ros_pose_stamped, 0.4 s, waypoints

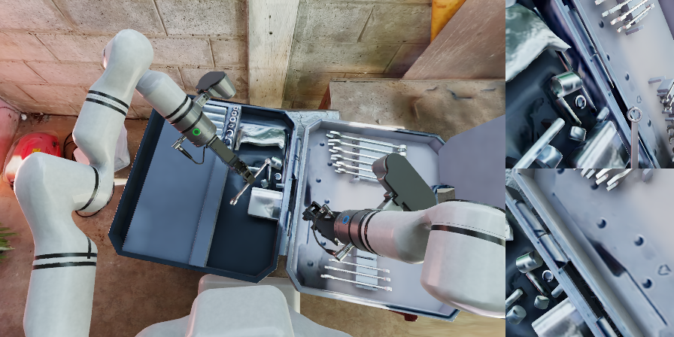R 235 -127 142, 20 21 -96, -68 -67 -29, 21. L 331 3 121, -37 -59 -72, -54 -49 68, 6. Camera 152 0 705, 33 -1 -94, 1 -100 1
right_pose: {position: {x: 0.2354, y: -0.1266, z: 0.1422}, orientation: {x: -0.913, y: 0.381, z: -0.052, w: 0.138}}
right_gripper: {position: 0.0214}
left_pose: {position: {x: 0.3314, y: 0.0032, z: 0.1206}, orientation: {x: 0.860, y: -0.346, z: -0.068, w: 0.369}}
left_gripper: {position: 0.0060}

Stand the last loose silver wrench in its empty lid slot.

right_pose: {position: {x: 0.2628, y: -0.1085, z: 0.1579}, orientation: {x: -0.939, y: 0.270, z: -0.067, w: 0.201}}
right_gripper: {position: 0.0221}
left_pose: {position: {x: 0.3414, y: -0.0411, z: 0.1290}, orientation: {x: 0.859, y: -0.222, z: -0.081, w: 0.455}}
left_gripper: {position: 0.0000}
